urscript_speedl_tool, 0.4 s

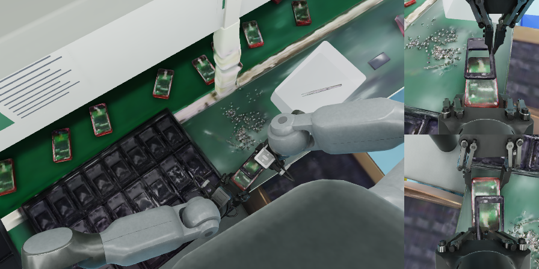R 197 1024 264, -1 100 0, -74 -1 68, 8. L 131 1067 223, 47 71 52, 74 0 -67, 61. Camera 1080, 0 94 34, 100 0 0

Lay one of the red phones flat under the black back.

speedl(in_tool([0.013, 0.000, 0.012, 0.00, 0.00, 0.00]), a=5) # right
rq_move(255) # right
speedl(in_tool([0.000, 0.001, 0.000, 0.00, -0.01, 0.00]), a=5) # left
rq_move(198) # left
